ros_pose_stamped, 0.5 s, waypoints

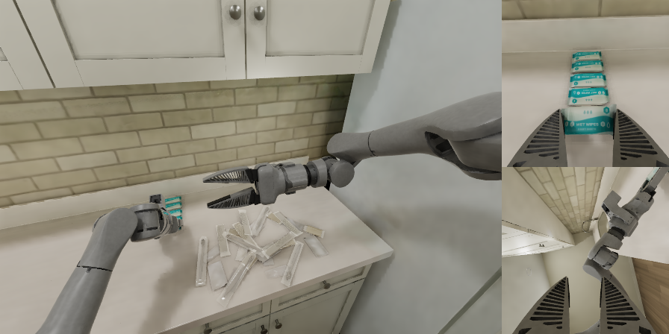R 443 122 353, -26 96 -2, -23 -9 -97, 57. L 628 356 39, 64 21 -74, 31 -95 0, 89. Base. Camera 52 22 651, 86 1 -50, 1 -100 -1
right_pose: {position: {x: 0.4425, y: 0.1220, z: 0.3526}, orientation: {x: -0.715, y: -0.007, z: 0.177, w: 0.676}}
right_gripper: {position: 0.0566}
left_pose: {position: {x: 0.6282, y: 0.3557, z: 0.0395}, orientation: {x: -0.921, y: -0.144, z: -0.356, w: 0.058}}
left_gripper: {position: 0.0890}
base: {forward: 0.0000, left: 0.0000, turn_left: 0.000}

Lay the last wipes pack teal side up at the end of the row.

right_pose: {position: {x: 0.4426, y: 0.1220, z: 0.3524}, orientation: {x: -0.716, y: -0.008, z: 0.179, w: 0.675}}
right_gripper: {position: 0.0581}
left_pose: {position: {x: 0.6313, y: 0.3552, z: 0.0282}, orientation: {x: -0.921, y: -0.144, z: -0.356, w: 0.058}}
left_gripper: {position: 0.0832}
base: {forward: -0.0002, left: 0.0002, turn_left: 0.000}
